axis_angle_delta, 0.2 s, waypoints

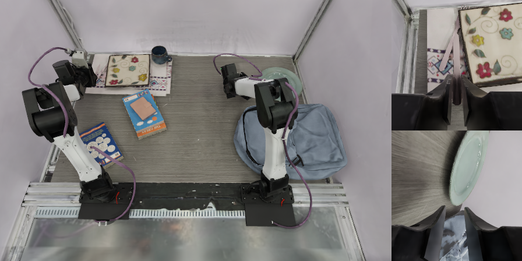R 467 -314 62, 55 -65 -52, 31 -41 85, 32. L 514 442 89, 92 -5 -40, -6 -100 0, 12. Camera -184 -14 863, 47 -2 -88, 0 -100 2

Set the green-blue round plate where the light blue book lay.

right position: -0.7 -0.9 -0.6; rotation: -0.63 0.65 -0.42 2.9; gripper: 3.2
left position: 0.0 0.0 0.0; rotation: 0.57 0.62 0.54 0.2; gripper: 0.0
